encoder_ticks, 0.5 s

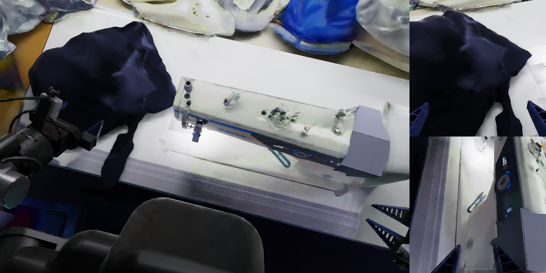R joints 66 -89 -39 -98 17 -62 -63, 256 -386 251, 36 74 -58, 85 1 53, 35. L joints 25 36 26 -141 55 58 95, 340 325 205, 78 -20 -59, -23 -97 2, 103. Camera 121 -33 1070, 26 6 -96, 23 -97 1
2794,1031,1600,934,2243,1339,1328,35,2335,2455,2344,442,2678,2712,3133,103

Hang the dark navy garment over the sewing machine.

2795,1030,1601,934,2243,1336,1329,35,2210,2495,2293,570,2669,2776,3137,103
